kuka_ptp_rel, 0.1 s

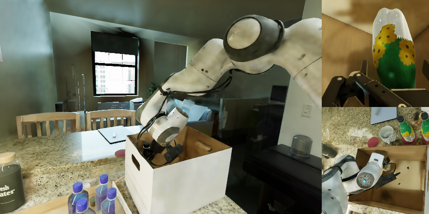R joints 4 40 19 -109 81 184 -96, 658 179 117, 45 27 -85, -50 87 1, 83. Camera -7 479 549, 86 -48 -19, -48 -87 4

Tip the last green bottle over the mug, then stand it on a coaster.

PTP_REL {A1 0.00, A2 -0.02, A3 0.04, A4 -0.02, A5 0.05, A6 0.04, A7 -0.03}
GRIP(82.1)
